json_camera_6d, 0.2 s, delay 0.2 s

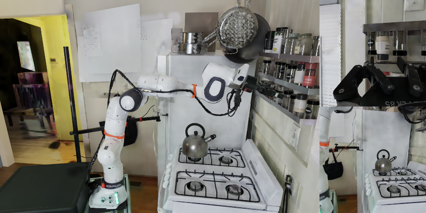R 528 -52 918, 91 36 -20, 31 -26 91, 56. Camera 795, 0 -96 -28
{"arm": {"position": [0.528, -0.052, 0.918], "rotation": [-0.279, 0.893, 0.352, 0.306, -0.265, 0.914], "gripper": 0.056}}

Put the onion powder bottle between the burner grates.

{"arm": {"position": [0.541, -0.062, 0.912], "rotation": [-0.244, 0.909, 0.339, 0.289, -0.265, 0.920], "gripper": 0.056}}
